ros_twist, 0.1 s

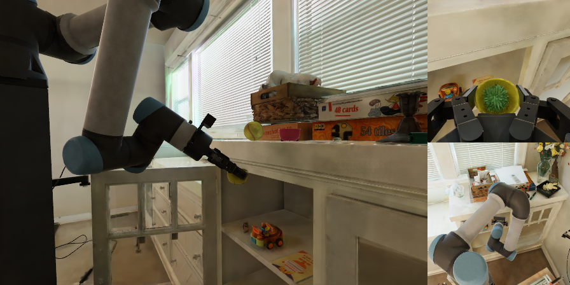R 442 -378 -77, 66 -48 -58, -58 -81 0, 53. Camera 23 -746 21, 67 74 -3, 74 -67 -2

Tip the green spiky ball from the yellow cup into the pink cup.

twist: {linear: {x: 0.026, y: 0.006, z: 0.275}, angular: {x: -0.02, y: -0.02, z: -0.19}}
gripper: {position: 0.014}
